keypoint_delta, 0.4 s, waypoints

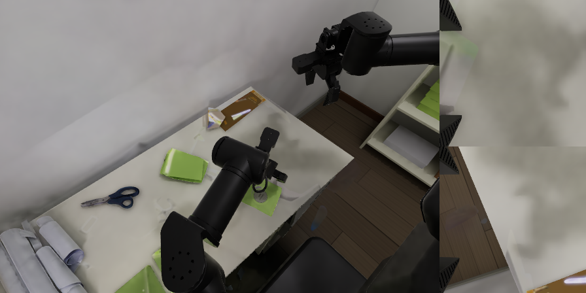R 357 610 647, 13 99 4, -31 0 95, 108. L 163 768 427, 21 90 39, 87 0 -49, 108. Camera 775, 0 82 57, 100 0 0

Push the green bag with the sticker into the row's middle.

R500500500499500500499500500 L492512489497500503505500498
